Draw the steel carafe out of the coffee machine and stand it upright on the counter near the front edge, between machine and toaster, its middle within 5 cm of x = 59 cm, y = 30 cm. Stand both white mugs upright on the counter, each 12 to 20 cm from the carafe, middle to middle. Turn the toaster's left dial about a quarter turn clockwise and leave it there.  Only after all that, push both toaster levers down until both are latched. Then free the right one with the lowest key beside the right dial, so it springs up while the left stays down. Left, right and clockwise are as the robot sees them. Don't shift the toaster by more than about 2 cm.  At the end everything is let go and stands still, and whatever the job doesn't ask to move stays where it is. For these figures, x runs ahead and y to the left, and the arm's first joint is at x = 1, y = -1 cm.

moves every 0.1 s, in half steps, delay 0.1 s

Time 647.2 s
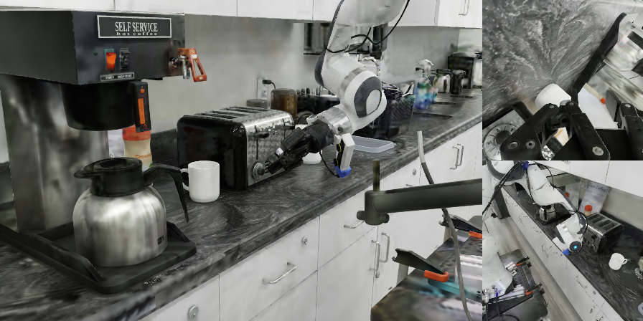C515 R515577521420540456500426432040e588456479

R419460365545420536500
R417462364545420536500
R415462366543420536500
R415464368542420538500
R409468381542420538500e476518476
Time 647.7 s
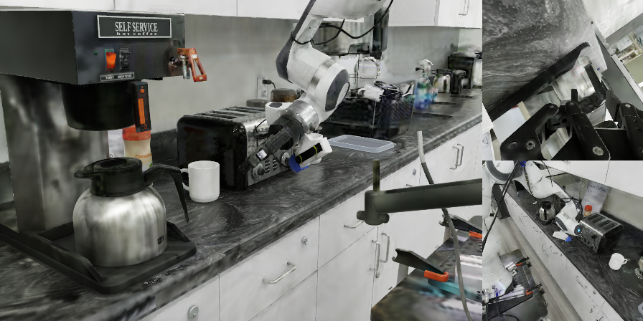C515 R500569492443540429553452430040e585456472

R401470392542418538500e467528480
R393476425541424535500
R384484454539430533500
R397500472532442526500
R412512479525452520500
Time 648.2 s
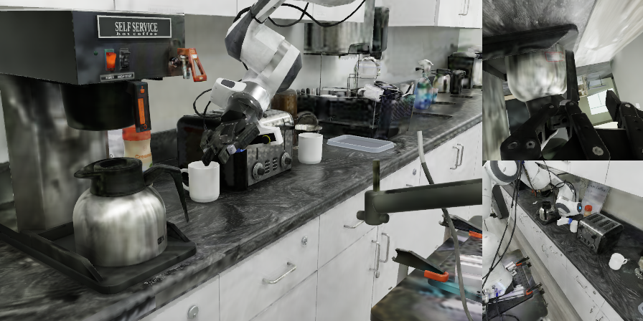C515 R482561477468549419586480453040e580460469

R439526478514466513500
R460532475509478508500
R477528480503486505500
R489520484501490504500
R492510488501492504500
